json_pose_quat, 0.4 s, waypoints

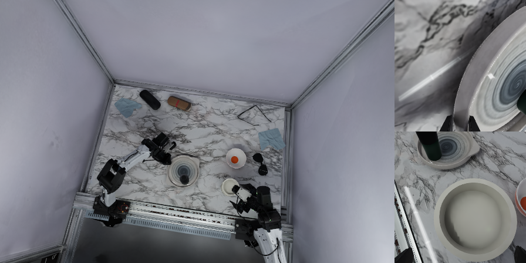R 154 -264 184, 31 63 -71, 89 -46 -2, 94. L 284 124 28, -20 -45 -87, -32 -81 49, 16. Camera 64 -65 1439, 29 4 -96, 15 -99 1
{"right": {"position": [0.154, -0.264, 0.184], "rotation": [0.205, -0.794, -0.476, -0.318], "gripper": 0.094}, "left": {"position": [0.284, 0.124, 0.028], "rotation": [0.246, 0.949, -0.185, -0.060], "gripper": 0.016}}

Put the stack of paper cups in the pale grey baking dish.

{"right": {"position": [0.184, -0.235, 0.151], "rotation": [0.183, -0.804, -0.461, -0.328]}, "left": {"gripper": 0.015}}
